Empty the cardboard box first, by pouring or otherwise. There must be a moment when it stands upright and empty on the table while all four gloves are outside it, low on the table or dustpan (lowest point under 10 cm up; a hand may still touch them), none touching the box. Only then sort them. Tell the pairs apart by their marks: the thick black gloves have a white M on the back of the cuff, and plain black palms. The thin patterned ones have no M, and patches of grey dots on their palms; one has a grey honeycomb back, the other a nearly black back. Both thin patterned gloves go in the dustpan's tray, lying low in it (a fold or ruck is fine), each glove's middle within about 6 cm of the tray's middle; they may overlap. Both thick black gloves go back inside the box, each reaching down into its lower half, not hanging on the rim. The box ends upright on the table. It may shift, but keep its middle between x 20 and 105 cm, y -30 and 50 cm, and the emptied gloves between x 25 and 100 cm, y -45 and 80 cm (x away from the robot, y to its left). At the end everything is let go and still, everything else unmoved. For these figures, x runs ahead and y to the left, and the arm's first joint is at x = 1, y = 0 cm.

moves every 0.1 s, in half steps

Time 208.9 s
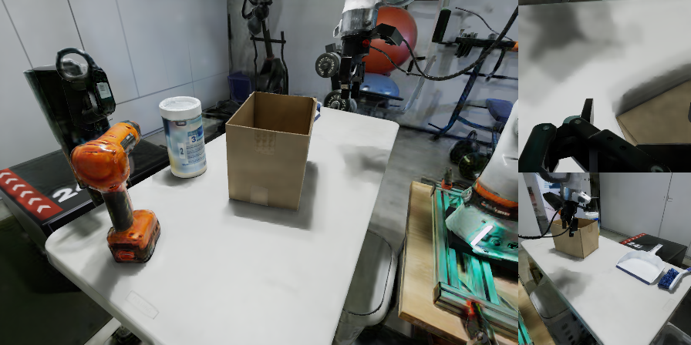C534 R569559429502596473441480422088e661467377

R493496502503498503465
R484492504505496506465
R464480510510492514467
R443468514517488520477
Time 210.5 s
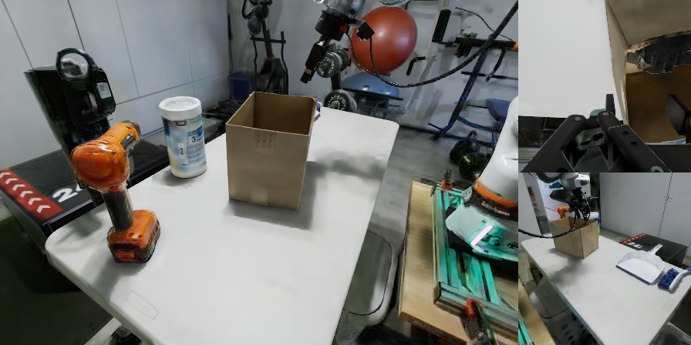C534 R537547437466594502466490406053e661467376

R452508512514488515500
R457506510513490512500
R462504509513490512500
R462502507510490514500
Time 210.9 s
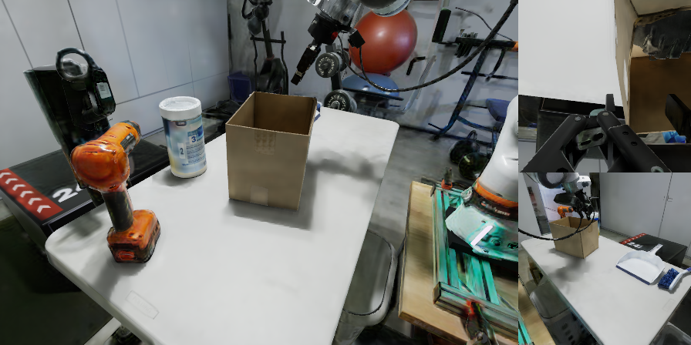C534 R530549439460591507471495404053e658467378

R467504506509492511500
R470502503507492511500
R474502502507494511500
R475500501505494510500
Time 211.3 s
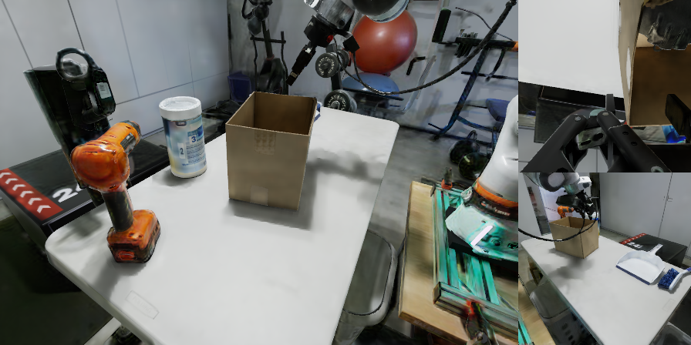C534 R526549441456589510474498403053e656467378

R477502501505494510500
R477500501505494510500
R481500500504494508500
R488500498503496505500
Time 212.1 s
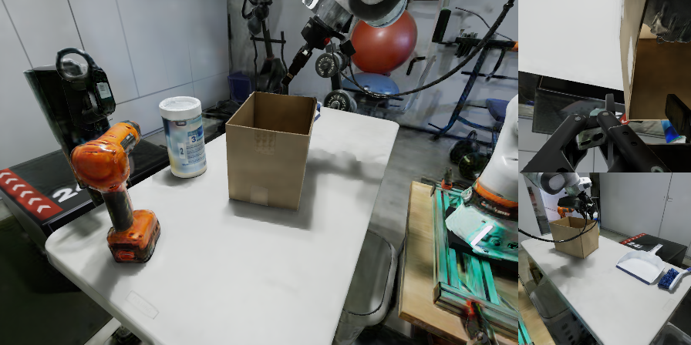C534 R523549441453587512476500403053e654467379

R494500498
R497500497
hold
hold
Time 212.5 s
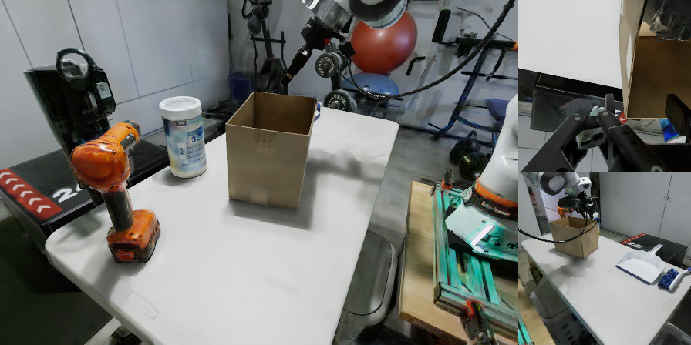C534 R522549441451587512477500403053e654467379

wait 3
R500514500
R500528500
R498556499
R496578499
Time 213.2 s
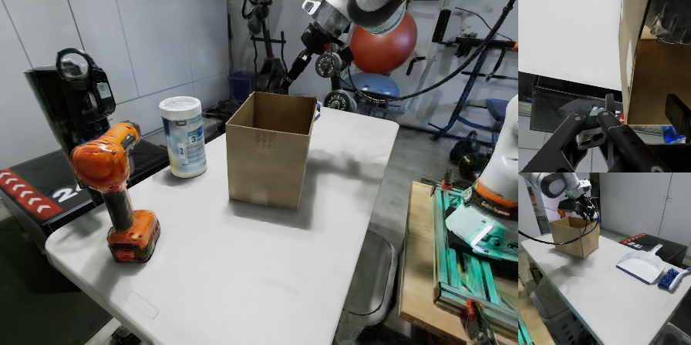C534 R522552441451586512477500403053e654467379

R496578499
R498570499
R497542501501500498460
R497518501500500500460
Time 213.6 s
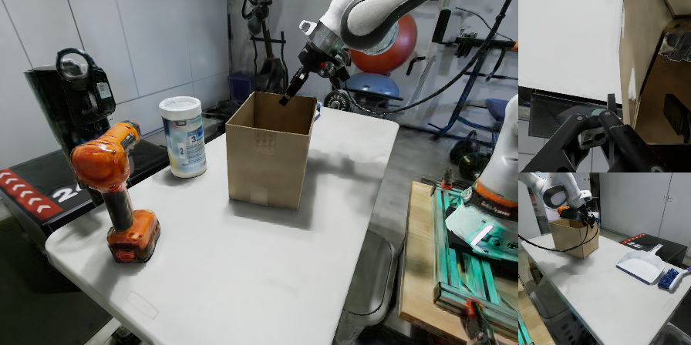C534 R522564440452587512477500403050e649468381

R497502501500500500460
R500496500500500500460
R500496500500500500469
R500496500500500500478
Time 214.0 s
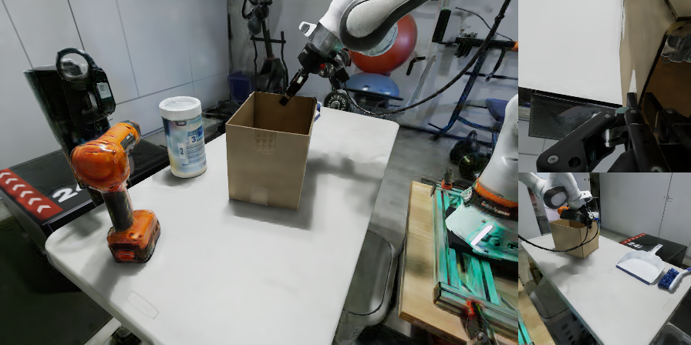C534 R522564441452587512477500403009e648468381

R500496500500500500487
R500498500500500500495
R500486500
R502474501
R510442503509502497496
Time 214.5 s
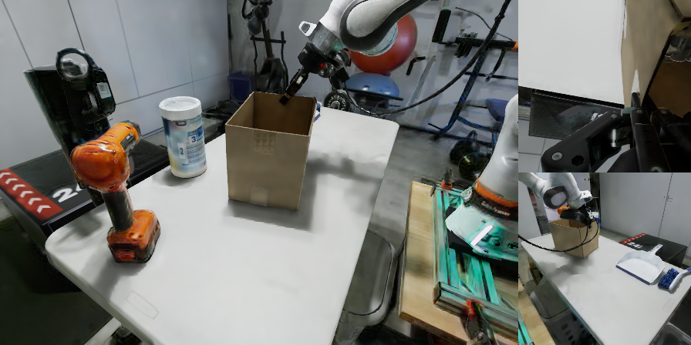C534 R522564441451586512477501403005e649468381

R517412507518504495496
R527380513530510490496
R540362519538516486496
R551362524545522484496
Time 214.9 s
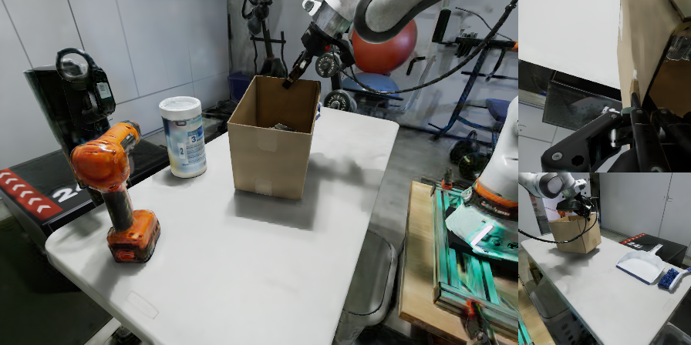C534 R524550441455586525477516404005e656467377

R556368528549524484496
R557382532551524482496
R556392534551526482496
R555404538553526483496
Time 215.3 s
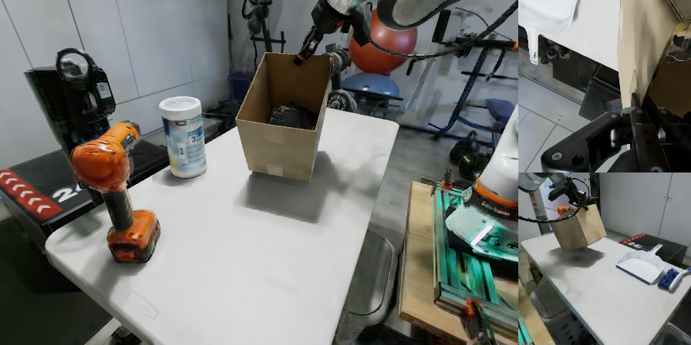C534 R531534443465580549472541413005e662468368

R553410539554526481496
R553424539554526481496
R553432539555524479496
R552440541556524480496
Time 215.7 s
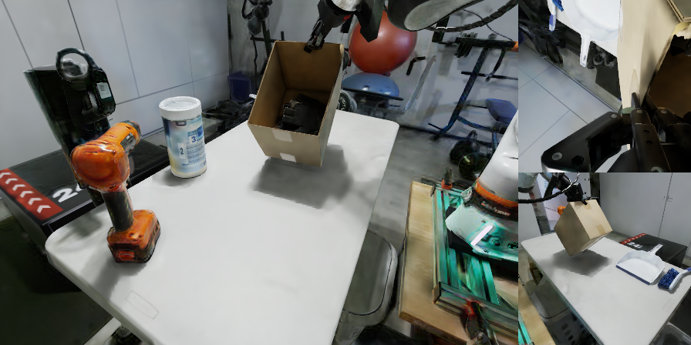C534 R538527446478568570472564428005e664468362

R552444541556524480496
R551454539556524480496
R551464537556524480496
R551478537557522478496
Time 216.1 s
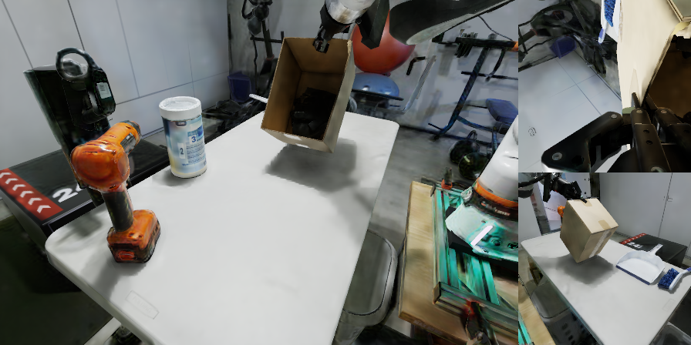C534 R543524448491553584475581446005e662469359

R552490535556520475496
R550500536556520475496
R548504536554520473496
R544508534554518473496
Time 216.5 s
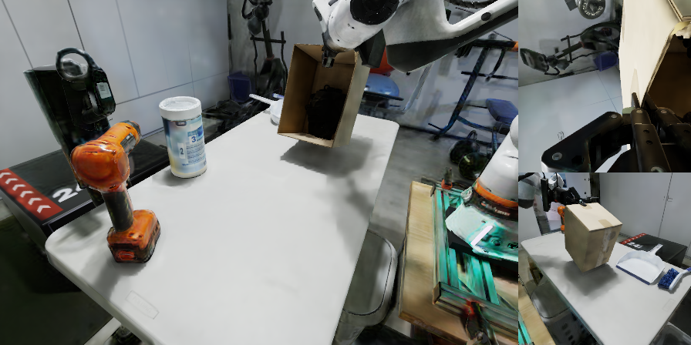C534 R552528452506529595487595472005e657469358

R542510532554518473496
R537512530554516473496
R533512529553514472496
R521510525553510470496
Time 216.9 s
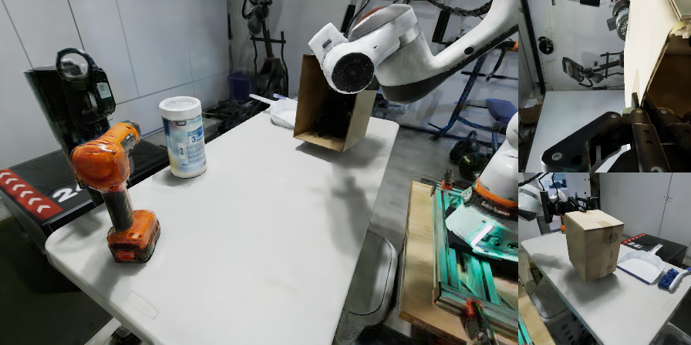C534 R560533454517505598503600495005e648469365

R512506523553506470496
R499504516553502470496
R490502512551500470496
R487500509551498470496
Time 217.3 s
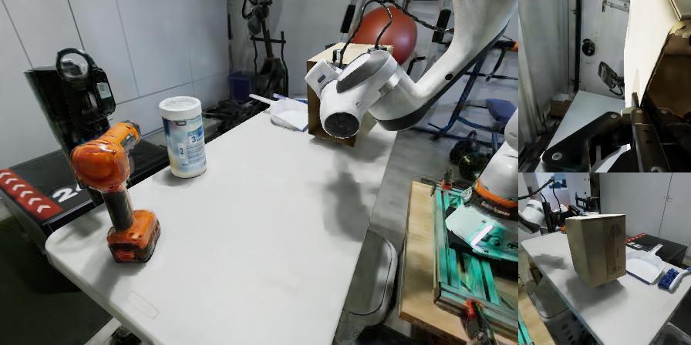C534 R562536456518479596522596517005e637471379

R484500505551496470496
R483492501551494470496
R482484497550494467496
R483470495550496465496
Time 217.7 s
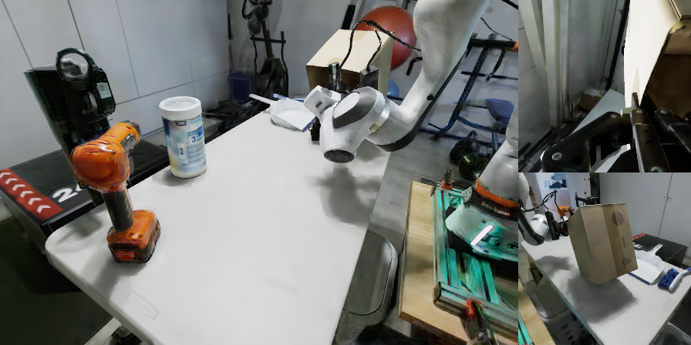C534 R562538458511456589538585537005e627476393

R486460491550496465496
R490450493547496469496
R494446494542496473496
R501440498533496481496
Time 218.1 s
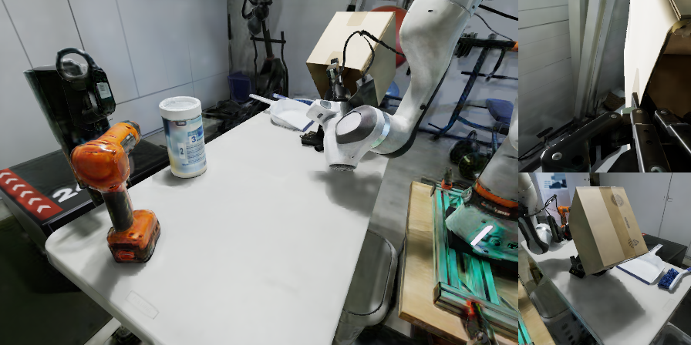C534 R561535459502439580551569551005e623479398

R506436502527496487496
R511428504519494493496
R517420507516494496496
R519418512511494499496
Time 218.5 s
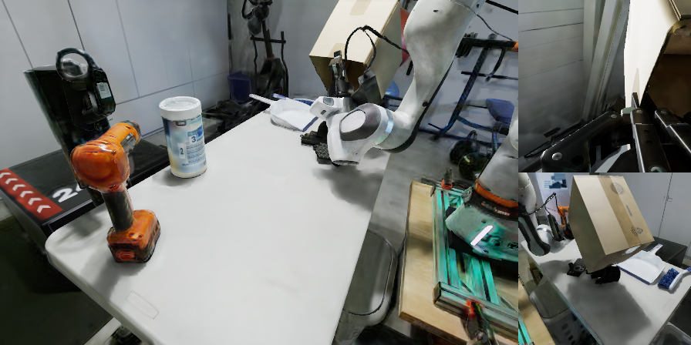C534 R563529461500434576554564555005e626477396

R519418519509492499496
R521424521507492498496
R519428519507492498496
R515440513507494498496
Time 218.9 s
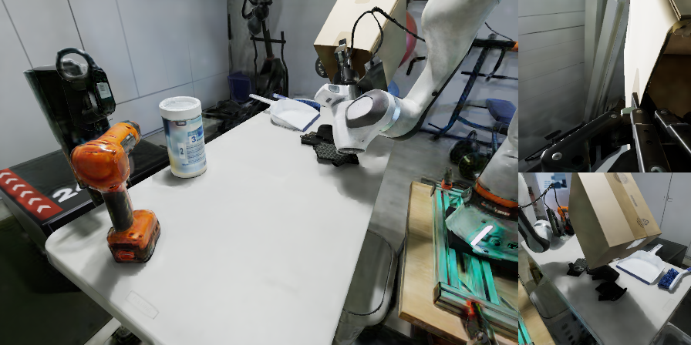C534 R566522464500434575554564555005e632473390

R510450507507494498496
R503462503507494498496
R499472502507492498496
R497476501506492500496
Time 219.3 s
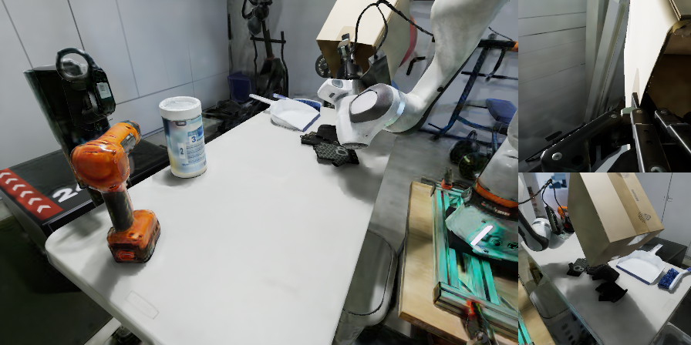C534 R568519464500434575554563556005e635472387

R495478503506494500496
R495478503506494500496
R495478503506494500496
R497480501504494499496
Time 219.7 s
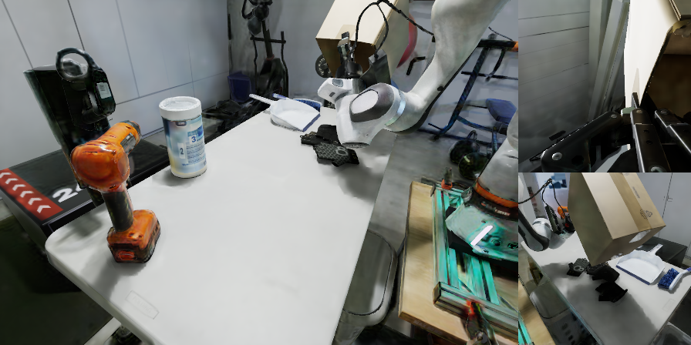C534 R567518465499433574553562558005e635471387

R499486502
R501492498
R501496498
hold
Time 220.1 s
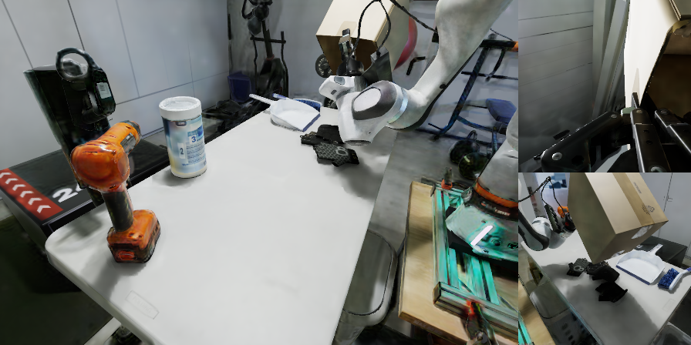C534 R567516465497432573552561559005e637471385

hold
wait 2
R500500500497500503496
R500498500494500506496
R500492500485502514496
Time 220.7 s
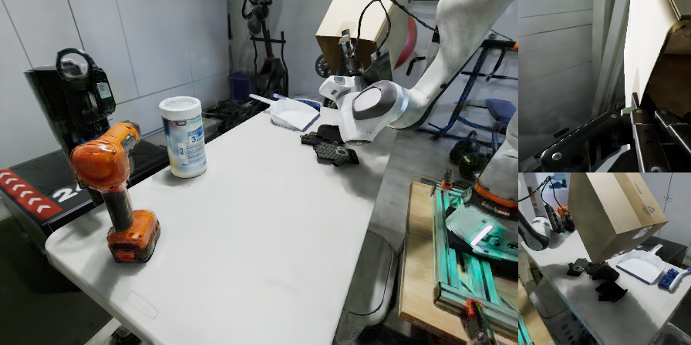C534 R567516465497433574552562559005e638470384

R502484501476502522496
R503476497467502532496
R502468492463502539496
R504466489460502542496
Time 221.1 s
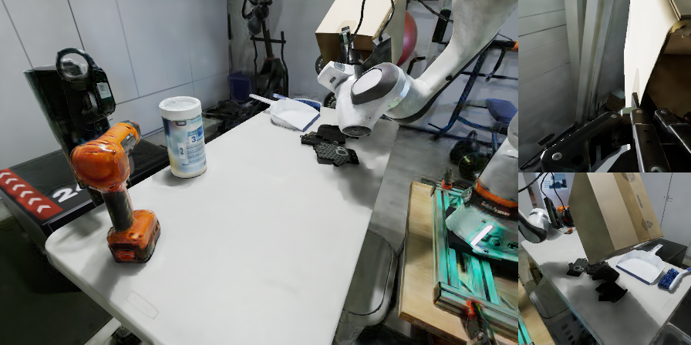C534 R567514466505445583545576548005e643469376

R504468489459502544496
R502480486457502543496
R500490485457502545496
R498504485455502545496
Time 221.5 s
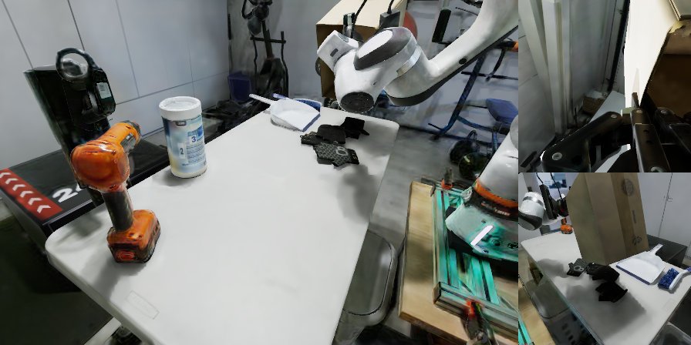C534 R567510464513464592529591531005e651468366

R496514484455502545496
R495522482455504543496
R494524479455504543496
R491522476455504543496
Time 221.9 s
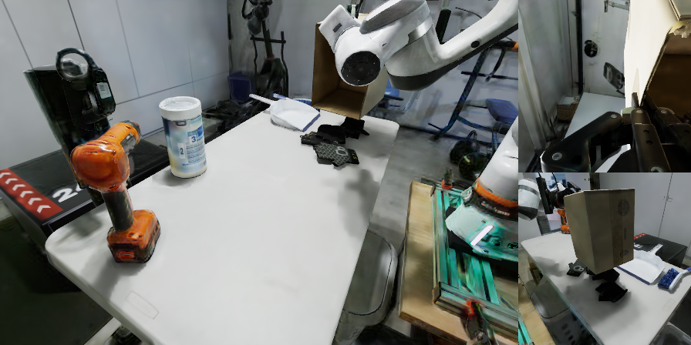C534 R567512462518487597511599511005e657468361

R487518475454504542496
R484506470454504542496
R483494466454502542496
R481482461452502540496
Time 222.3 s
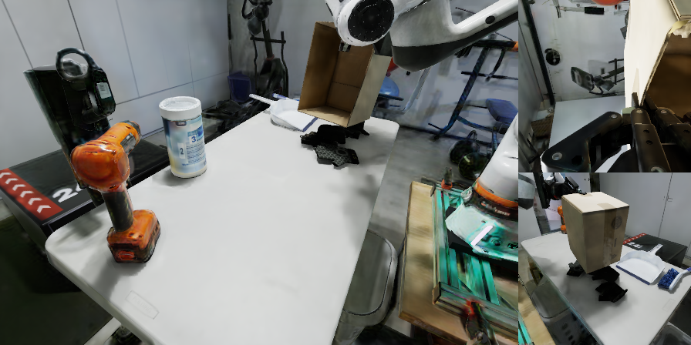C534 R566512459519511598489599490005e662469359

R478474456453502538496
R477470453451502535496
R474470450451500535496
R472484449451500535496
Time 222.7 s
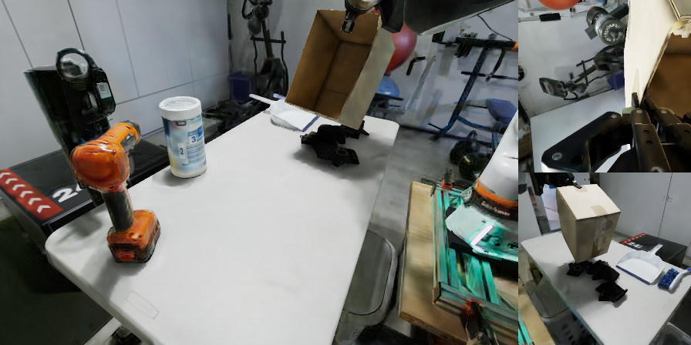C534 R564506452515534593470591471005e668470357

R470496447451500535496
R468518442451500535496
R464534439450500535496
R462546434450500535496
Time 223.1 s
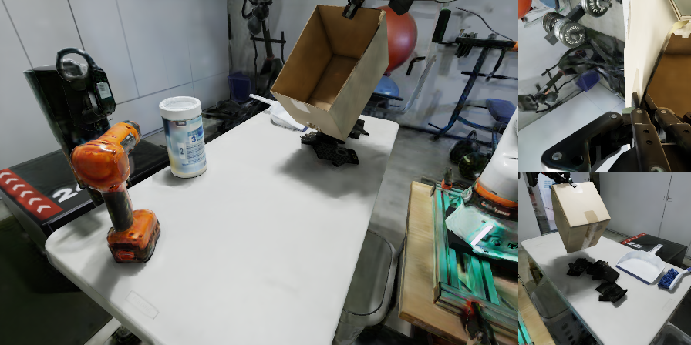C534 R561506445506555583454576454005e672471357

R460552431450500535496
R461562429451500537496
R460572425451502537496
R466588427455502536496
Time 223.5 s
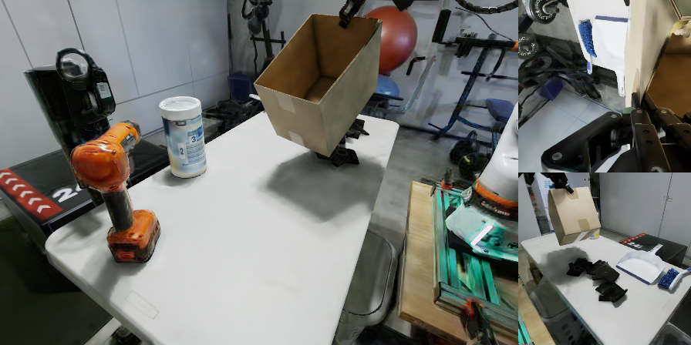C534 R556512437494571570443555439005e676471358

R470600428458502533496
R476598434462504528496
R482600438465504527496
R482602438465504525496
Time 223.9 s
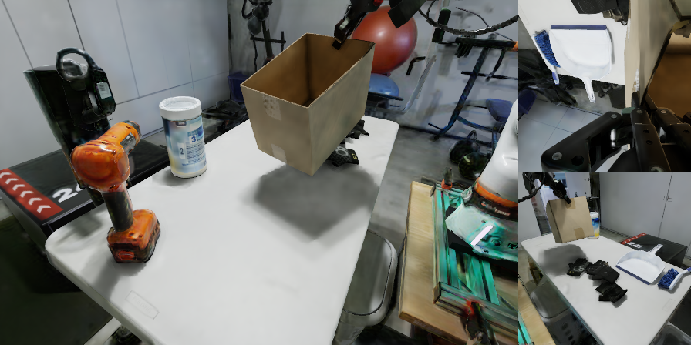C534 R552524430483579559437537432005e679471358

R482602438465504525496
R485606441465504525496
R485608445466504523496
R487610448468504524496
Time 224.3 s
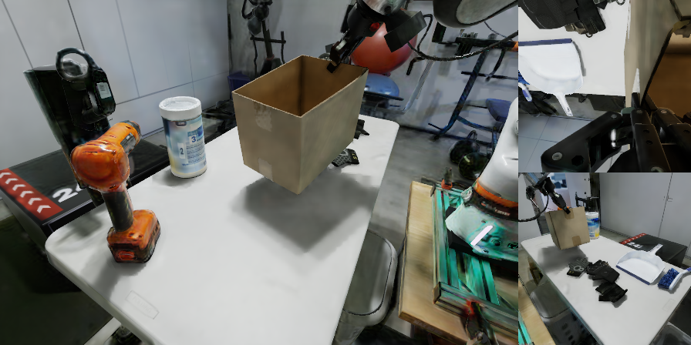C534 R550538424474583548434521428005e681472359

R489610453469504520496
R492602458472504516496
R495590463475504513496
R494574467477506512496
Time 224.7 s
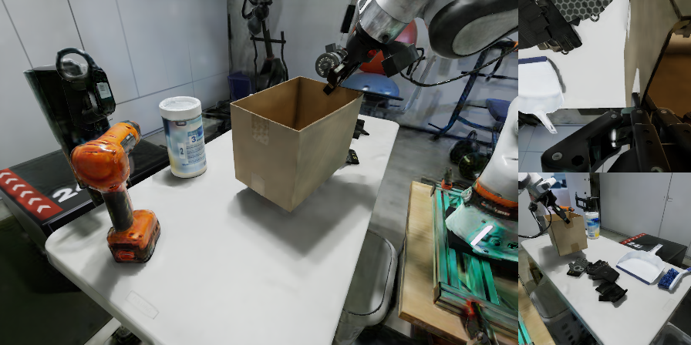C534 R549551421467585541433510426005e681472360

R492564470481506509496
R489556474483506507496
R489550476484504505496
R490546478486504504496
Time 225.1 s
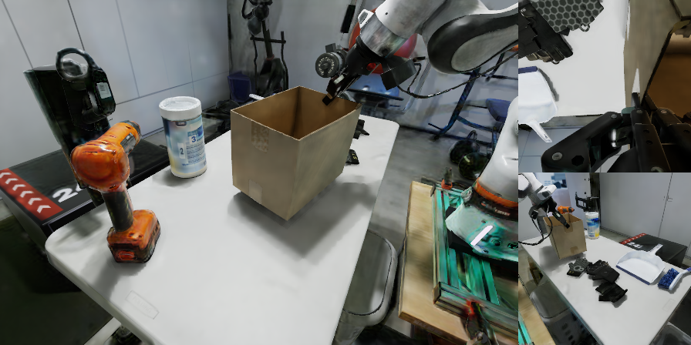C534 R549557419464585539433505426005e681472361

R489542480487506502496
R491536482487506502496
R490536484487506502496
R490536486489506501496
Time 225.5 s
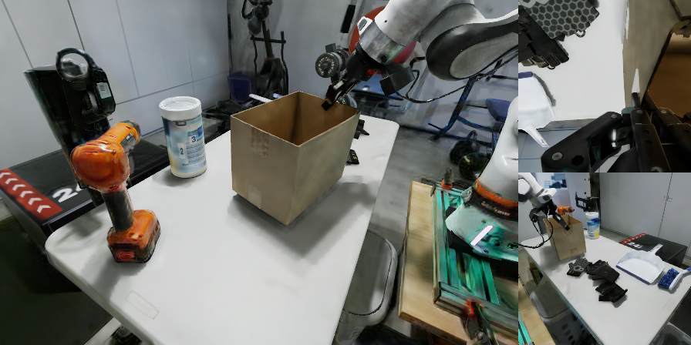C534 R549560419463585537433504426005e680471361

R491532487489506501496
R491526489489506501540
R490520491490506499540
R492518491492506500540
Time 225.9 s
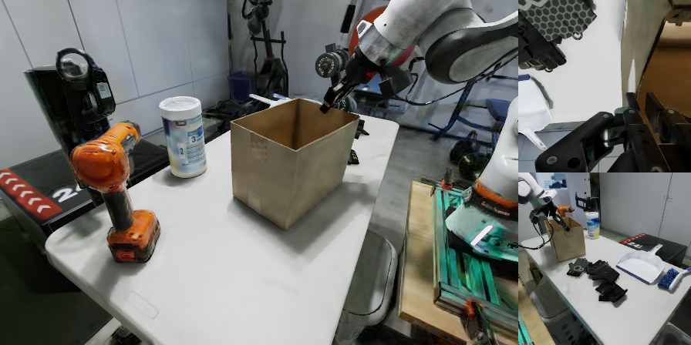C534 R549561418462585537433503426020e679471362

R494518492490506499533
R494520492490506499525
R494518492492504498516
R494514492494502498507
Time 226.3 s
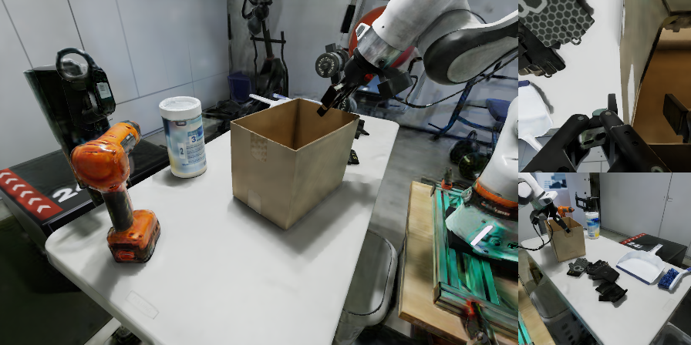C534 R549563418463586536432501427049e679471362

R494508494
R494500494
R493496496
R497496497
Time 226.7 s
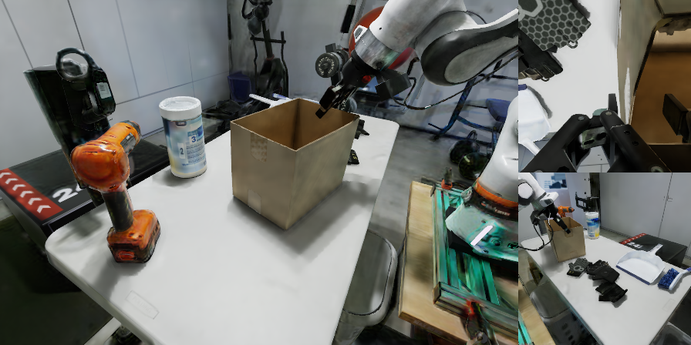C534 R548564417464587534431500427049e677470363

hold
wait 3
R502488501
R502476501
R507448504
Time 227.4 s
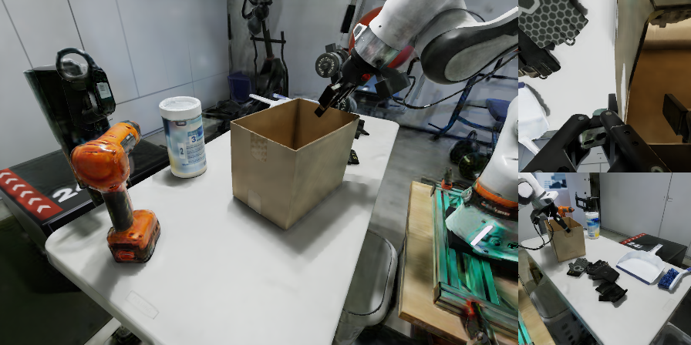C534 R547562417463586534431499427049e678470363

R514426509499498496500
R535420523497490491500
R551424537494482486500
R566464550492474479500
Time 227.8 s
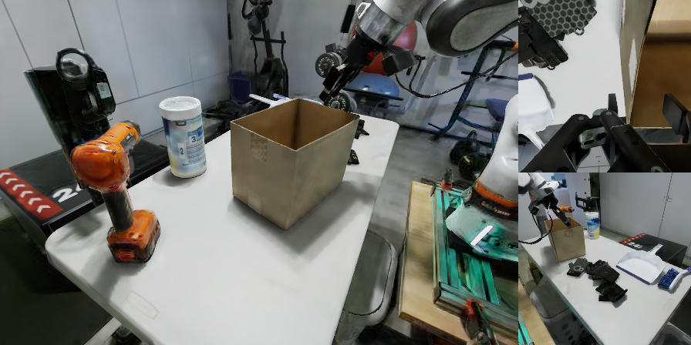C534 R549553420465588532433500426049e682471364

R573500554491468476500
R562520544492470479500
R552546535492470479500
R546562529490470478500
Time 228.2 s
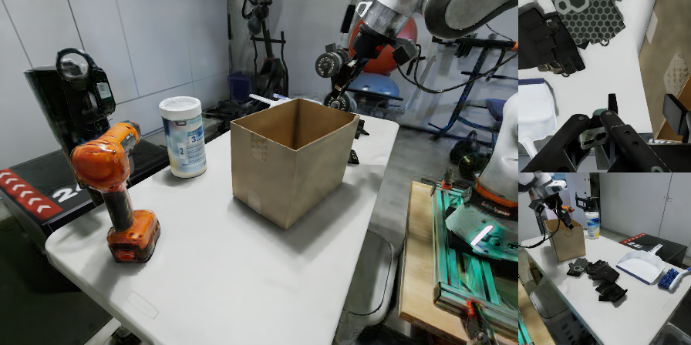C534 R559554428471593523444503417049e685472368

R543574524491470476500
R542584526489468476500
R540588525489468476500
R540590527488468477500
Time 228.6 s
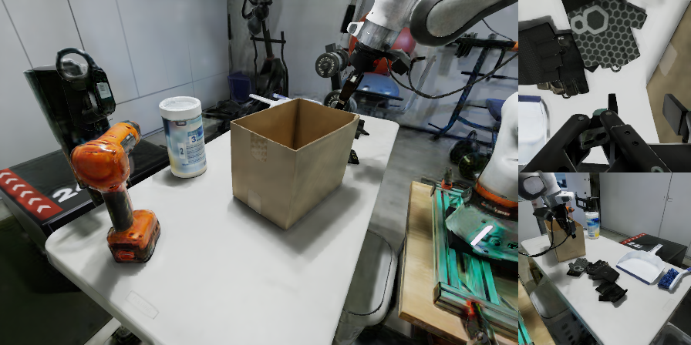C534 R565566433479597514456504410049e681470373

R540590527488468477500
R540590527488468477500
R538588526490470478500
R534588525490470478500
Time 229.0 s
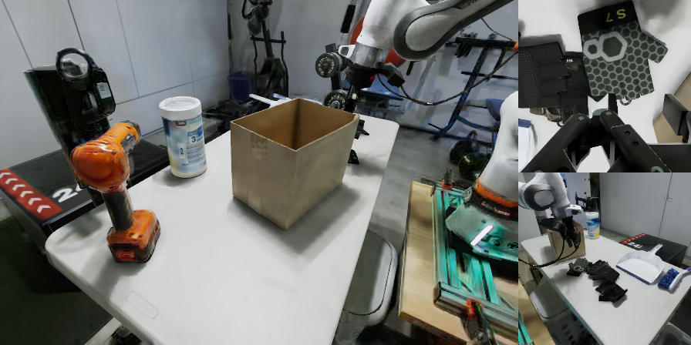C534 R571579437489599507469503405049e673468378

R530588526491472481500
R523582526491474482500
R511560524495480490500
R504552522496486492500
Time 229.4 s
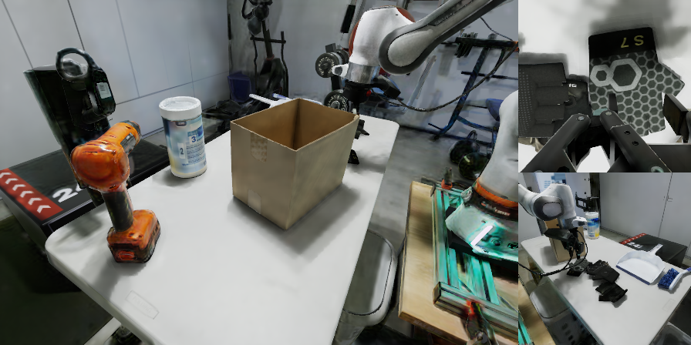C534 R575591439498600501479501402049e665468383

R501544517499488496500
R500542515499490497500
R500538513498490499500
R500532513498492499500
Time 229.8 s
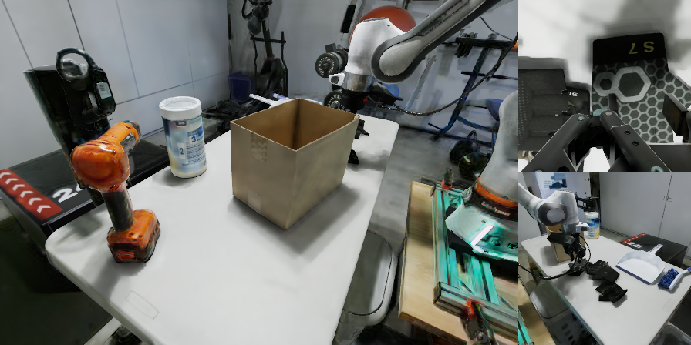C534 R576597441500600500482500402049e659467385

R498526512500492500500
R497522510499494502500
R495520509
R496520507
